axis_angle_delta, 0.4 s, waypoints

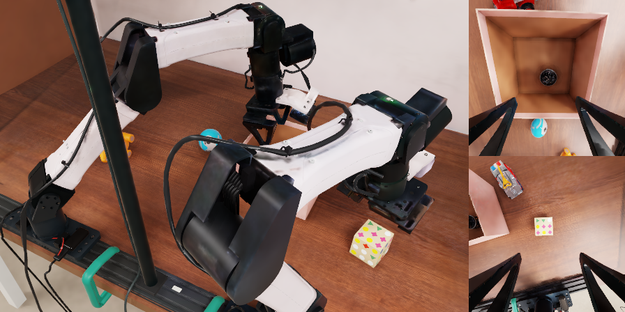R 214 -330 178, 34 -10 -93, -29 -96 0, 84. L 371 -66 140, 0 -17 -99, -100 -2 1, 87. Camera -318 -332 717, 66 35 -66, 46 -89 0

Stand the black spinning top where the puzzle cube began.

right position: 0.0 0.0 0.0; gripper: 8.4
left position: -0.4 -0.6 -1.0; rotation: 0.35 0.48 -0.80 2.1; gripper: 8.8
